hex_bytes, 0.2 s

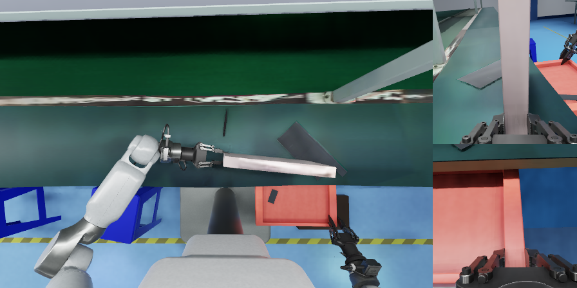R 442 889 -276, 0 82 57, 100 1 0, 28. L 8 785 -30, 94 34 -8, -10 4 -99, 30. Camera 849, -4 100 2, 100 4 0

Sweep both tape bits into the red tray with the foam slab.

801819800800800800FFF81E76F8888187EF7F2FFF
